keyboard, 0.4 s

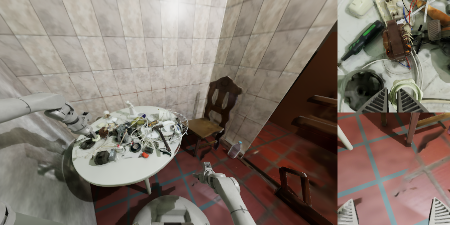R 271 852 373, 2 87 49, 100 -2 -2, 119. L -574 555 502, -15 94 32, 99 15 2, 14. Base. Camera 650, 0 54 84, 100 -1 0

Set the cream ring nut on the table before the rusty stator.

R> x1 L> d2 f30 w3 x6
